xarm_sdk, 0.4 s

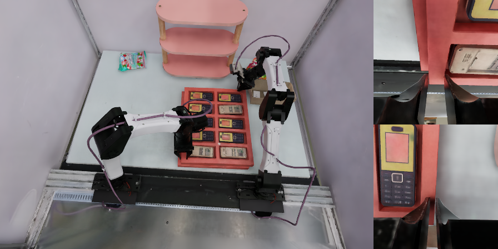R 499 -229 72, -1 63 -78, 100 7 4, 8. L 121 29 66, -3 -2 -100, 9 -100 2, 23. Camera -199 10 946, 47 1 -88, 6 -100 2
right.set_servo_cartesian([498.8, -229.1, 72.0, 176.8, -38.9, 95.8])
right.set_gripper_position(80)
left.set_servo_cartesian([121.3, 28.6, 66.4, 178.9, 1.7, 5.0])
left.set_gripper_position(222)

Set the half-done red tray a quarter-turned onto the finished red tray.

right.set_servo_cartesian([491.4, -215.5, 108.0, 175.2, -40.7, 97.9])
right.set_gripper_position(0)
left.set_servo_cartesian([113.2, 39.1, 91.1, 180.6, 3.0, 4.8])
left.set_gripper_position(0)
